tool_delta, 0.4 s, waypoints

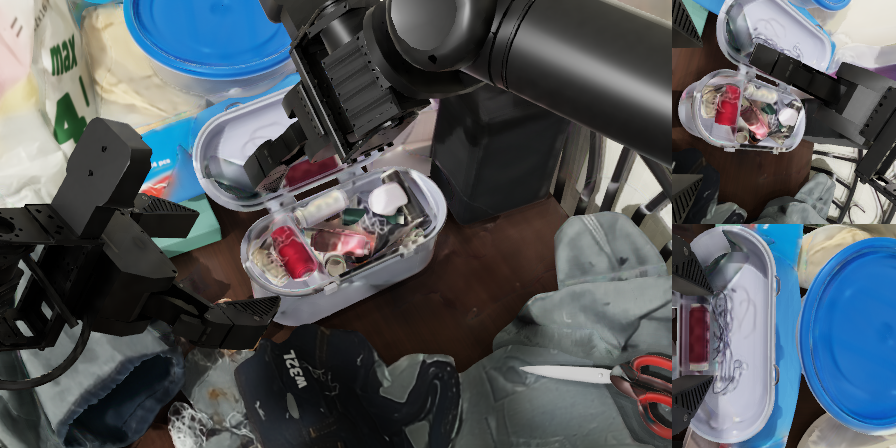R -24 703 609, -22 90 38, 87 0 49, 76. L -75 684 479, 59 64 49, 64 0 -77, 108. Camera 782, 0 79 61, 100 0 0

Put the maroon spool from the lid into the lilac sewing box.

R502501506500501500479 L500500500
